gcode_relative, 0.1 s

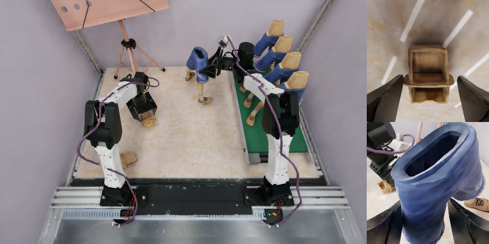R 529 -46 234, 25 97 -1, 94 -24 -23, 59. L 393 241 43, 16 9 -98, 50 -87 0, 72. Camera -117 19 860, 50 3 -87, 0 -100 -4

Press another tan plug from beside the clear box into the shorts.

T1 G91 G1 X0.2 Y0.0 Z-3.7 A0.0 B0.4 C0.0 S18.1
T2 G91 G1 X0.0 Y0.0 Z0.0 A0.0 B0.0 C0.0 S71.4
